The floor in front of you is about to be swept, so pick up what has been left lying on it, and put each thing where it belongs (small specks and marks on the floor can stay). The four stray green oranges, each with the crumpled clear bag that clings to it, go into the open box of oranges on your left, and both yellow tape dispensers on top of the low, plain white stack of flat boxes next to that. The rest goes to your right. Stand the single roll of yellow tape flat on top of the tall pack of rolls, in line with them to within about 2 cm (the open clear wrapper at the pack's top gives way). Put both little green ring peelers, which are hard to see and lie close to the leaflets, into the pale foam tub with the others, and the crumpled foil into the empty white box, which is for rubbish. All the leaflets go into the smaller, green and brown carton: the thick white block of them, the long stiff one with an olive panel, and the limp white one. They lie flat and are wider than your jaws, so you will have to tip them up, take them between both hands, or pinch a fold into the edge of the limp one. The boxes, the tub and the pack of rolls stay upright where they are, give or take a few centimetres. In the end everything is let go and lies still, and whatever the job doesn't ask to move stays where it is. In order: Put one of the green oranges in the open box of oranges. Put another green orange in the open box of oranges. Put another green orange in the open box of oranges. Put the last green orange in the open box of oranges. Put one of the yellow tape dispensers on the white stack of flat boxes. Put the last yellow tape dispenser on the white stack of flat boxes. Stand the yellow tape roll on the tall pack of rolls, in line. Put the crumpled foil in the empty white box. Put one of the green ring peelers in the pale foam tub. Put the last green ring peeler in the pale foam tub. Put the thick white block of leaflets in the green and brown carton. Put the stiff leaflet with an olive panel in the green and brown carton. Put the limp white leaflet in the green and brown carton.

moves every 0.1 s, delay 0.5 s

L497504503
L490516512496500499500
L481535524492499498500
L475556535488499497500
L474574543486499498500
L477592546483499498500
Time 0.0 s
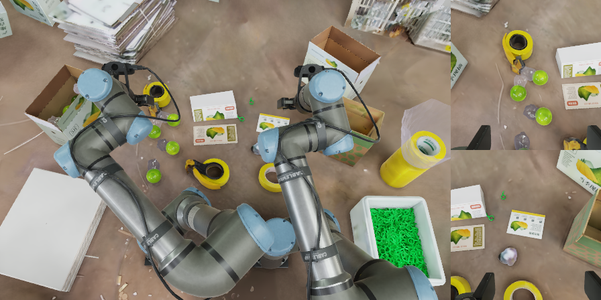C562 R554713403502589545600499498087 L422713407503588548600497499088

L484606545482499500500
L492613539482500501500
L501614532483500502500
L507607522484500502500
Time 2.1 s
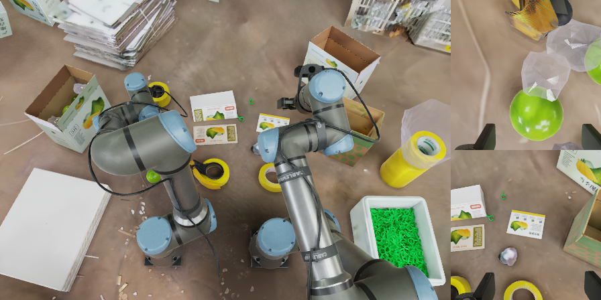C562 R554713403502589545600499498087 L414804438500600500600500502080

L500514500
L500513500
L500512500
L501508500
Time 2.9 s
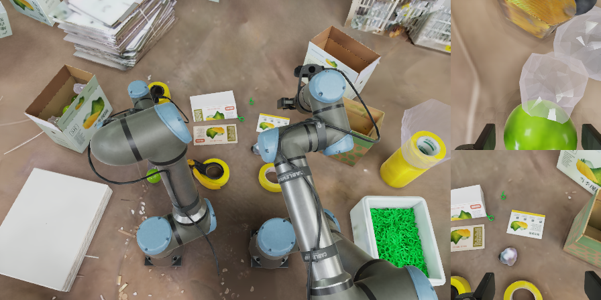C562 R554713403502589545600499498087 L414814438500600500600500502080

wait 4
L500499500500500500460
L500498500500500500460
L500498500500500500460
L499498500500500500460
L499498500500500500460
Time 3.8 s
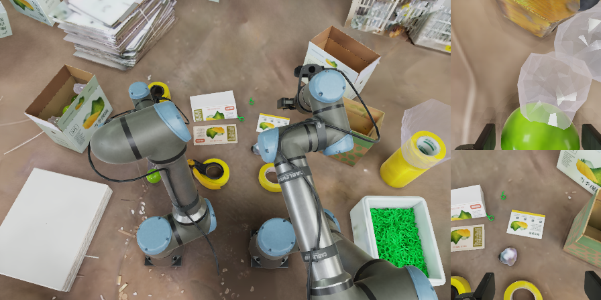C562 R554713403502589545600499498087 L415815438500600500600500502080

L499498500500500500460
L499494501500500500460
L499489501
L499486501
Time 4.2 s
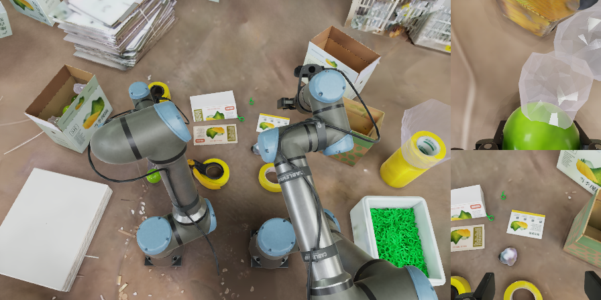C562 R554713403502589545600499498087 L415815438500600500600500502057

L500485500
L500486500
L500485500
L499487501
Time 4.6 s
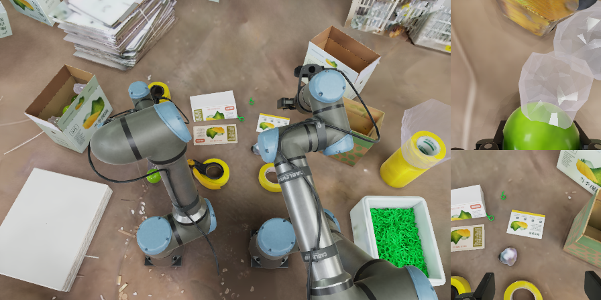C562 R554713403502589545600499498087 L415814438500600499600500502057

L499487501
L500492500
L500496500
hold
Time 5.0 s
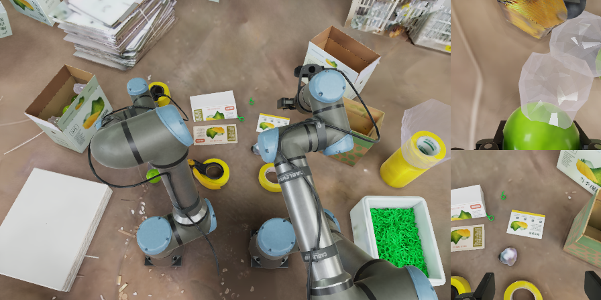C562 R554713403502589545600499498087 L415809438500600499600500502057

hold
hold
L496497502
L486487508500497500490
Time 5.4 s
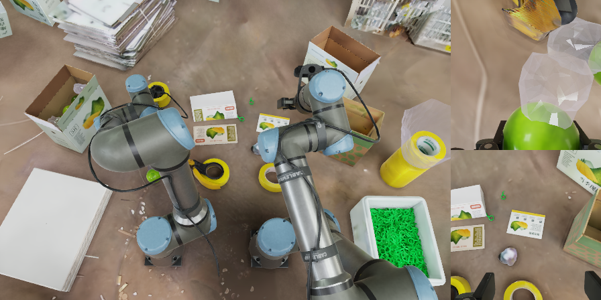C562 R554713403502589545600499498087 L415805438500600499600500502057

L470472516500493500490
L454456522501489500490
L442441524501487500490
L433427521500485500490
L427415515500483500490
L424407505500481500490
L426402495500481500490
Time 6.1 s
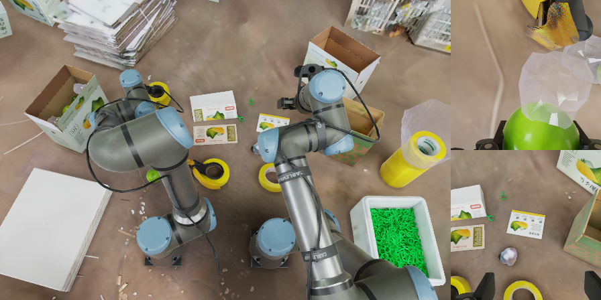C562 R554713403502589545600499498087 L406797443500600499600500508057

L433400484500481500490
L441402476500482500490
L451408469500482500490
L461418467500485500490
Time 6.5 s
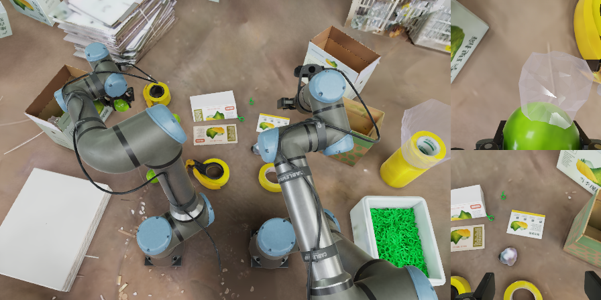C562 R554713403502589545600499498087 L380768449500600500596500529057

L472433468500487500490
L482449474501491500490
L490468483501494500490
L496486492
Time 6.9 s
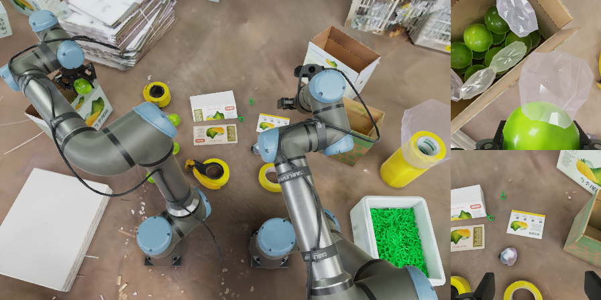C562 R554713403502589545600499498087 L358733442501600500587500550057

L499496498
hold
hold
hold
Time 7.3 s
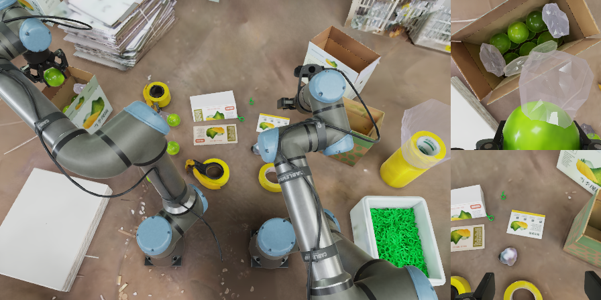C562 R554713403502589545600499498087 L350713432501600500579499561057

L497507502500498500490
L489526507500495500490
L478554513500491500490
L470581517499488500490
L469598516499485500490
L473607512499483500490
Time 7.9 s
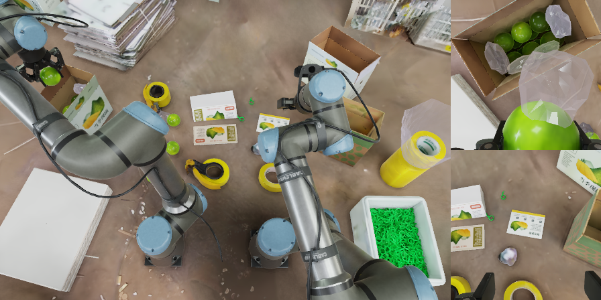C562 R554713403502589545600499498087 L349712432501600500579499562057

L480606505500483500490
L487596500500485500490
L493577497500488499490
L497551497500492499490
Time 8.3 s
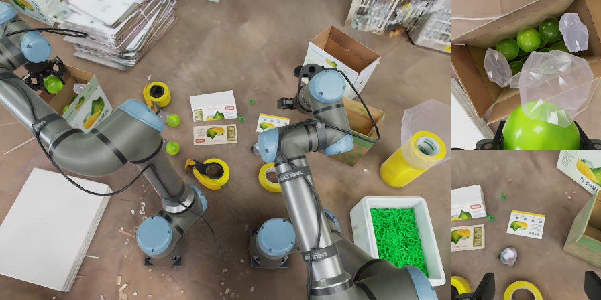C562 R554713403502589545600499498087 L340736438500600500570500572057

L500524498500497499490
L500507499
L500502500
L500502500
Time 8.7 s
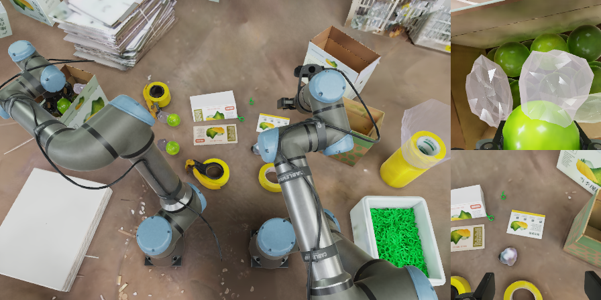C562 R554713403502589545600499498087 L335771439500600500554500584057

hold
hold
hold
hold
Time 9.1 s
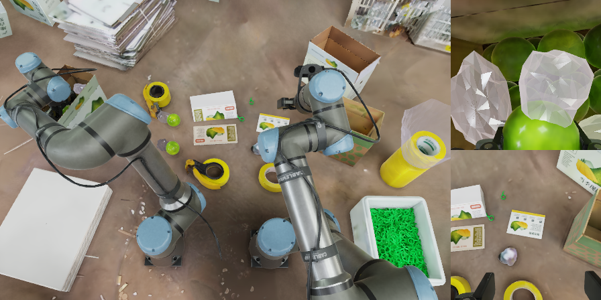C562 R554713403502589545600499498087 L334776438500600500552500585057

hold
L500504500
L500507500
L500510500
L501510499
L501510499
L501510499
L500507500500500500515
L500504500500500500515
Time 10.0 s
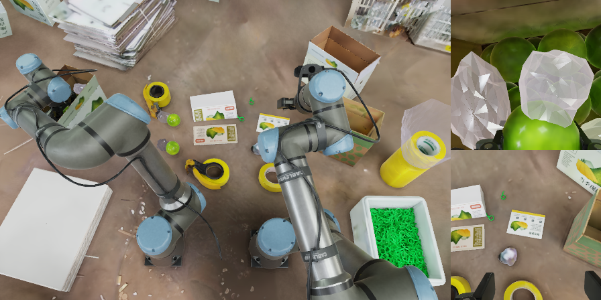C562 R554713403502589545600499498087 L334778438500600500552499585057

L500501500500500500515
L500501500500500500509
hold
hold
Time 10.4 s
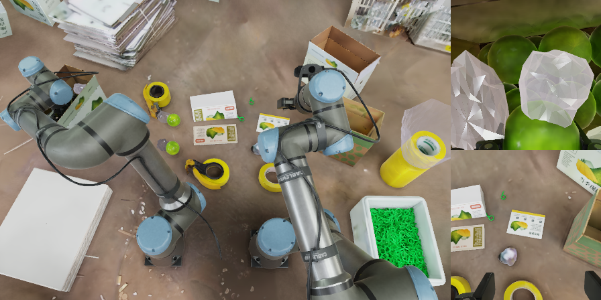C562 R554713403502589545600499498087 L334782438500600500552499585057

hold
hold
hold
hold
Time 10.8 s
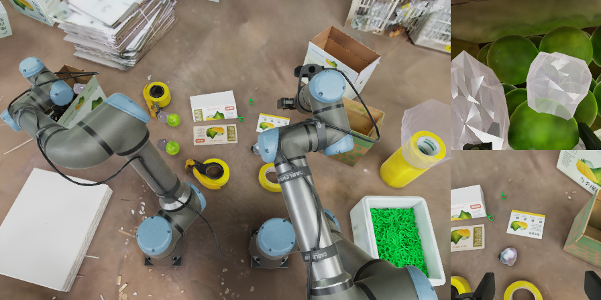C562 R554713403502589545600499498087 L334782438500600500552499585072

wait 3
L500495500
L500490500
L500485500
L499482500
L500481500
L499481500
L499482500
L499484501
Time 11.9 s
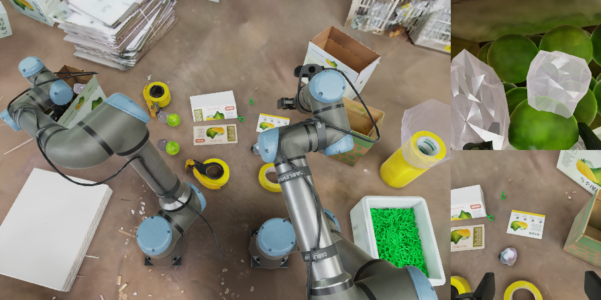C562 R554713403502589545600499498087 L335780438501600500552500585072

L500489500
L499493500
L500497500
L500498500
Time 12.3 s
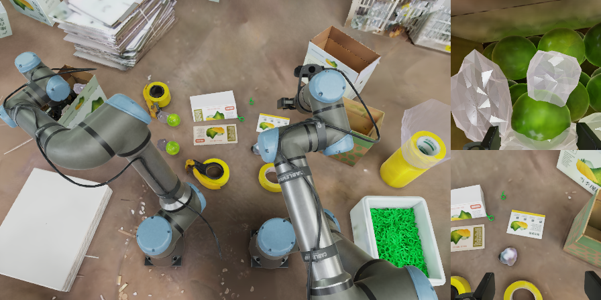C562 R554713403502589545600499498087 L335775438501600500552500585072

L500498500
L500498500
L500498500
hold
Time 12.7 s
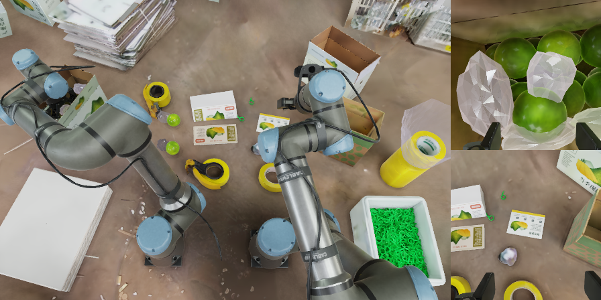C562 R554713403502589545600499498087 L334772438501600500552500585072

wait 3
L500489499
L503461495
L508426489
L514405482
L517409479
L515435483
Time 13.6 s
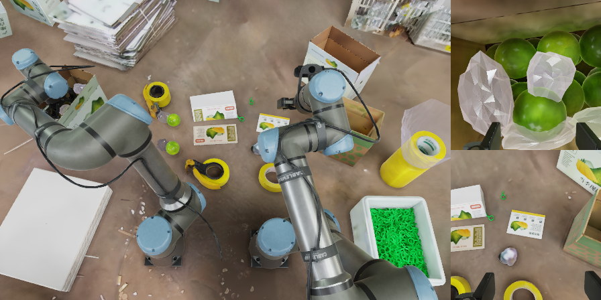C562 R554713403502589545600499498087 L335772438501600500552500585072

L508469491
L502492498
hold
hold
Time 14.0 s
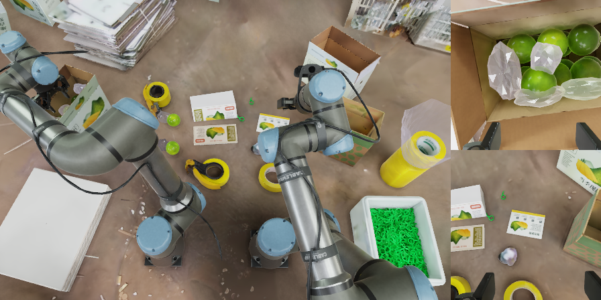C562 R554713403502589545600499498087 L339742433501600500552499585072

hold
L501502499
L508506498500502500500
L519514495500503500500
